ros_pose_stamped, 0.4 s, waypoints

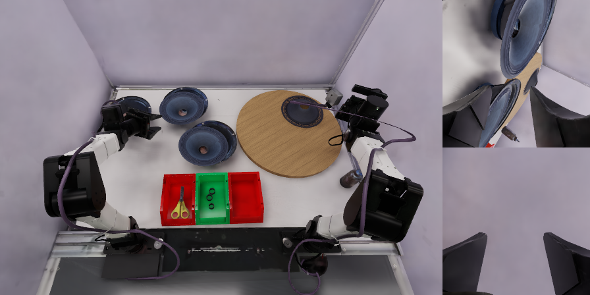R 425 -514 273, 90 -38 -23, 20 -12 97, 70. L 433 260 143, 76 -35 -55, 52 -19 83, 46. Camera -112 10 856, 51 -1 -86, -1 -100 0
right_pose: {position: {x: 0.4255, y: -0.5139, z: 0.2726}, orientation: {x: 0.661, y: 0.423, z: 0.352, w: 0.510}}
right_gripper: {position: 0.0698}
left_pose: {position: {x: 0.4326, y: 0.2599, z: 0.1434}, orientation: {x: 0.731, y: 0.493, z: 0.245, w: 0.404}}
left_gripper: {position: 0.0457}

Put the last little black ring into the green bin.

right_pose: {position: {x: 0.4255, y: -0.5139, z: 0.2727}, orientation: {x: 0.661, y: 0.423, z: 0.352, w: 0.511}}
right_gripper: {position: 0.0704}
left_pose: {position: {x: 0.4892, y: 0.3194, z: 0.1423}, orientation: {x: 0.739, y: 0.610, z: 0.252, w: 0.137}}
left_gripper: {position: 0.0448}
